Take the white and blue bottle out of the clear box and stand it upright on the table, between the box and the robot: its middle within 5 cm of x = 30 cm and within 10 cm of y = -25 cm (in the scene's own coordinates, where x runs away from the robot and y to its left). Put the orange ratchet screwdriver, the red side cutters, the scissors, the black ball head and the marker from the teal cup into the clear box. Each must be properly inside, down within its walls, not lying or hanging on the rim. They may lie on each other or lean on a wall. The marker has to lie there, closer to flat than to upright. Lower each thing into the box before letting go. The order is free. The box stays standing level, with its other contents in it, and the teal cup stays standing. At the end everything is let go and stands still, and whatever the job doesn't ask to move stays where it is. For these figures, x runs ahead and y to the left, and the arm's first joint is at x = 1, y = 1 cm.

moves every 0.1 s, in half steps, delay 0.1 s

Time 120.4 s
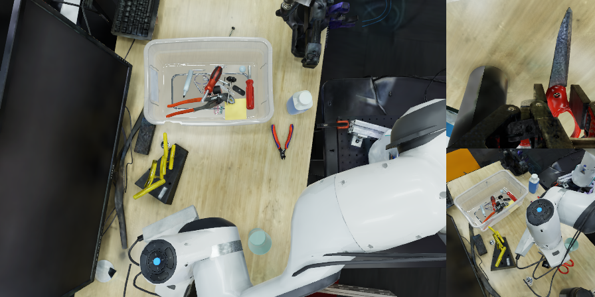C587 R484700186513595473592499540027e580597244

R510400630511524498490
R509440654513528499490
R511466665516530499490
R510482669516530499490
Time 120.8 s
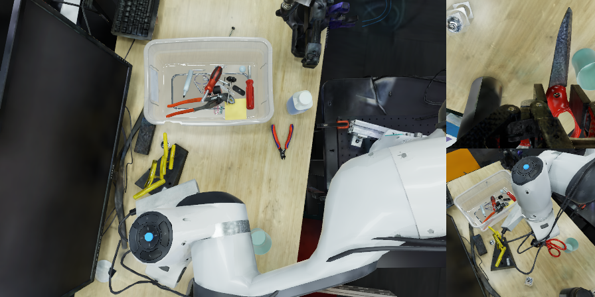C587 R484684205511596476595497532027e589589248

R509486668516530499490
R503484669517528500490
R499484671516526501490
R495482674519526501490
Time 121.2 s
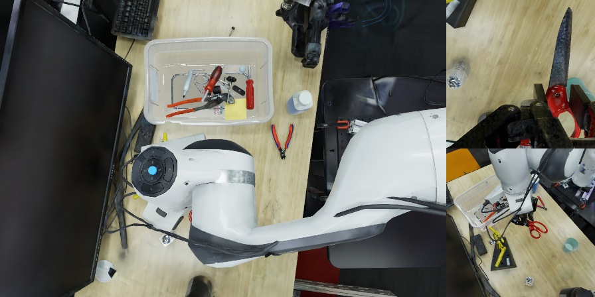C587 R484681234508597479599495515027e594586253

R493484677521524502490
R486484680522524500490
R480484678522522500490
R470494678522522500490
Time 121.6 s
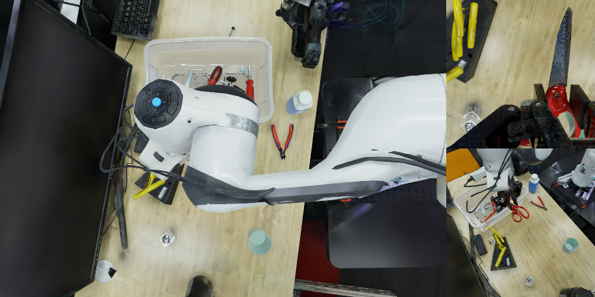C587 R483679256505598483600495503027e595586257

R461506677521522502490
R454544670521522502490
R447578662519522501490
R443614647519520501490
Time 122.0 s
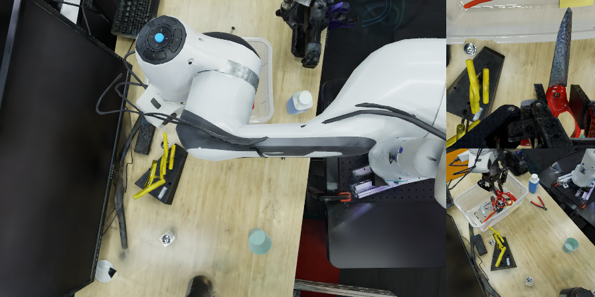C587 R482678281503599489600496491027e594587262

R441636636519518501490
R441652622516516501490
R443660611516516501490
R448662598516514501490
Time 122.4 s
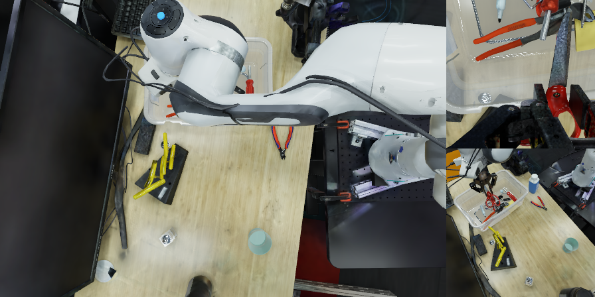C587 R477700301501600492598497482027e583597269

R453664587516512501490
R458654568514510500490
R463644555513508502490
R466622540512506501490
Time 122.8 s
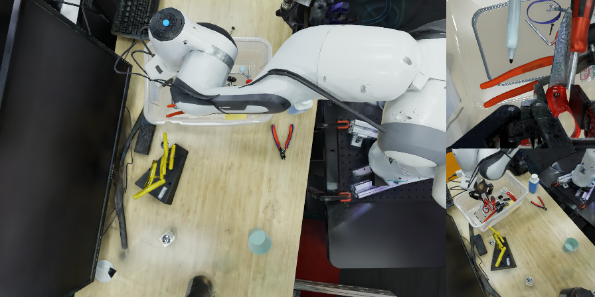C587 R474724310501600495597498478027e575607274

R470606533512506501490
R473582525512504501490
R475564522511504502490
R478546519511504502490
